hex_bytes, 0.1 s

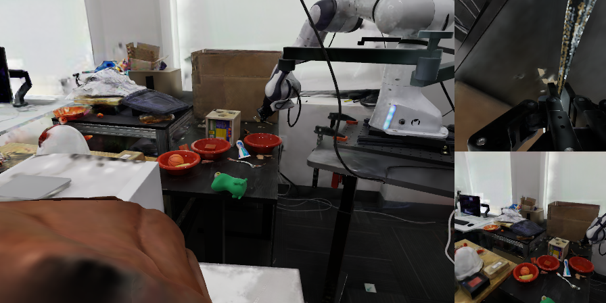R 201 511 1630, -20 92 33, -85 0 -52, 11. Camera 558, 0 39 92, 100 0 0

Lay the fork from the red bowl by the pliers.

80E802837800800800FFF
